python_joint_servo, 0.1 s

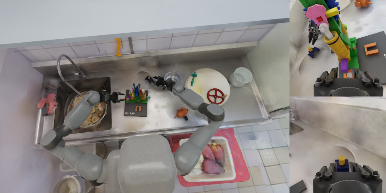R joints 6 40 -72 72 75 3 -16, 680 -152 60, 62 61 -50, 70 -71 0, 37. L joints 4 -34 43 -91 -18 -3 47, 504 97 116, 18 -73 -65, -91 12 -39, 36. Camera 75 -44 1285, 34 -2 -94, -10 -100 -2
right.servo_j([0.108, 0.694, -1.252, 1.250, 1.314, 0.053, -0.273])
right.gripper.move(0.037)
left.servo_j([0.075, -0.589, 0.742, -1.596, -0.321, -0.047, 0.816])
left.gripper.move(0.036)

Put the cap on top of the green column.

right.servo_j([0.104, 0.705, -1.251, 1.240, 1.316, 0.057, -0.273])
right.gripper.move(0.036)
